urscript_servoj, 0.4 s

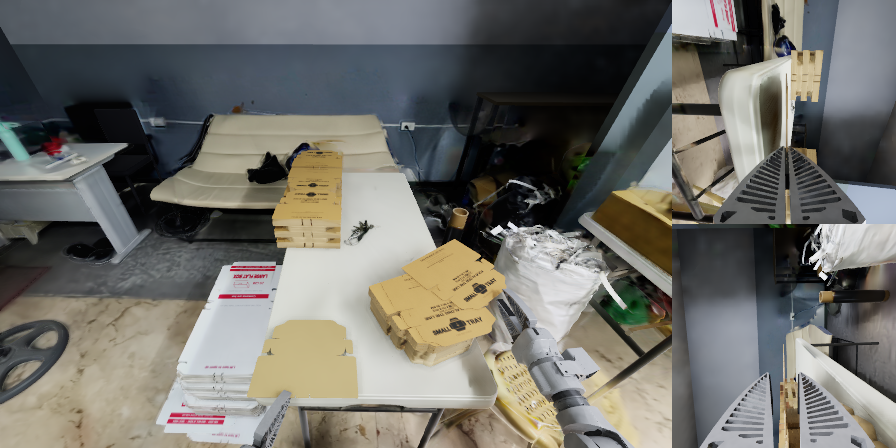R joints -73 -11 26 -81 98 -27 28, 524 -433 123, 100 0 0, 0 0 -100, 35. L joints 85 44 42 -94 -122 -20 -49, 318 139 37, 93 -35 -11, 12 0 99, 1. Base. Camera 52 25 716, 81 0 -59, 0 -100 0
servoj([-1.2739, -0.1879, 0.4457, -1.4112, 1.7059, -0.4663, 0.4876]) # right
rq_move(180) # right
servoj([1.4885, 0.7625, 0.7405, -1.6476, -2.1310, -0.3516, -0.8592]) # left
rq_move(253) # left
set_base([0.000, 0.000, 0.0000])

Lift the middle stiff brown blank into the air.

servoj([-1.1873, -0.2071, 0.4267, -1.3473, 1.6963, -0.4621, 0.4690]) # right
rq_move(255) # right
servoj([1.4591, 0.7531, 0.7494, -1.5847, -2.1355, -0.3162, -0.8805]) # left
rq_move(181) # left
set_base([0.000, 0.000, 0.0005])
